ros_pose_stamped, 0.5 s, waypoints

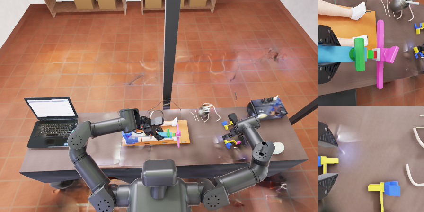R 409 -560 57, 8 12 -99, 25 -96 -10, 54. L 379 -38 238, 3 -50 -87, -100 4 -6, 30. Camera -82 -1 1339, 53 -2 -84, -4 -100 0
right_pose: {position: {x: 0.4095, y: -0.5598, z: 0.0573}, orientation: {x: -0.990, y: -0.123, z: -0.047, w: 0.054}}
right_gripper: {position: 0.0537}
left_pose: {position: {x: 0.3790, y: -0.0382, z: 0.2378}, orientation: {x: 0.662, y: -0.703, z: 0.200, w: 0.166}}
left_gripper: {position: 0.0300}

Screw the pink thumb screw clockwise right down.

right_pose: {position: {x: 0.4097, y: -0.5598, z: 0.0574}, orientation: {x: -0.990, y: -0.123, z: -0.047, w: 0.054}}
right_gripper: {position: 0.0546}
left_pose: {position: {x: 0.4842, y: -0.0988, z: 0.1508}, orientation: {x: 0.674, y: -0.689, z: 0.191, w: 0.187}}
left_gripper: {position: 0.0187}
